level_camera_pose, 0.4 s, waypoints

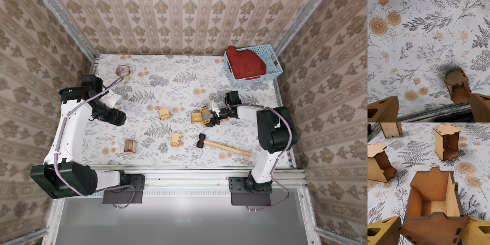R 103 799 308, -94 34 -6, -4 8 100, 51. L -307 677 253, 3 100 7, 96 -1 -27, 66. Camera 850, 1 94 33, 100 -1 0
R526700327406534494496508600051 L423669313503600507596499473066

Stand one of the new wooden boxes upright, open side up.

R525703326404527493493502600040 L423669313503600507596499472067
